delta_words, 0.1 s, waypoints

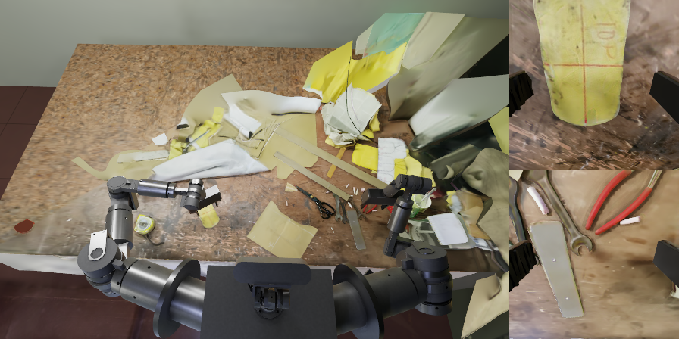R 586 1326 521, -2 100 2, 100 2 -3, 96. L -236 1368 524, 1 100 1, 88 -1 48, 96. Camera 1419, 0 88 48, 100 0 0

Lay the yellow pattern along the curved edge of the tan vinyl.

L left 7 down 28 near 2 cw 1 open 1
